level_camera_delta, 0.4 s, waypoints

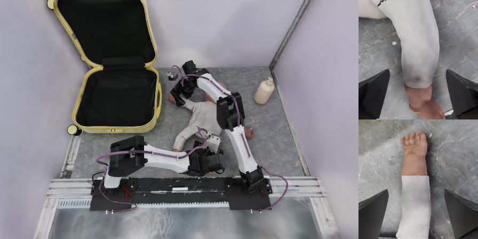R -2 899 657, -55 82 15, 45 14 88, 87. L 123 891 318, 34 64 69, 91 -5 -41, 82. Camera 937, -1 86 50, 100 1 0

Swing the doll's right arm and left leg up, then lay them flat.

R496506500501501499501 L498515497501499502501
